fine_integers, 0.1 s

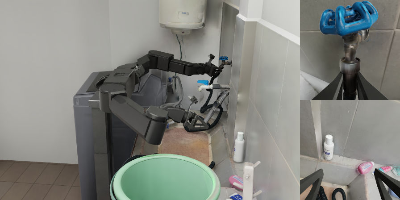R 540 -227 223, 94 -1 -34, 9 -96 26, 90. L 666 559 279, 89 44 -14, 43 -89 -15, 21. Base. Camera 455 -1591 834, -11 93 -34, 99 12 0
53951,-22741,22327,24234,3366,16929,8970,66638,55851,27910,-20826,-3323,-17530,2069,0,0,0

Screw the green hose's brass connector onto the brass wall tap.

53954,-22742,22329,24234,3366,16929,9044,66654,56009,27869,-20398,-3332,-17233,0,0,0,2
